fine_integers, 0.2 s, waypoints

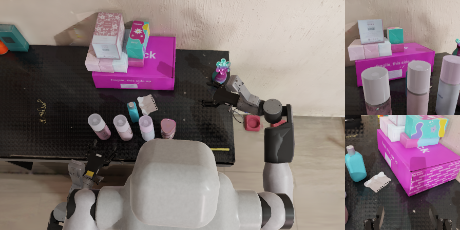R 435 -107 163, 42 83 -37, 89 -45 1, 70. L 227 267 115, 93 -28 -25, -29 -96 0, 70. Camera -32 26 1107, 37 -1 -93, 2 -100 2
43523,-10726,16300,-18766,-11608,-12806,7040,22707,26657,11529,23226,-3406,17987,6961

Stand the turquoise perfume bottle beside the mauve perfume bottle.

42477,-285,14022,-15820,-14602,-10340,7040,22881,26740,11725,23268,-3424,18081,7008
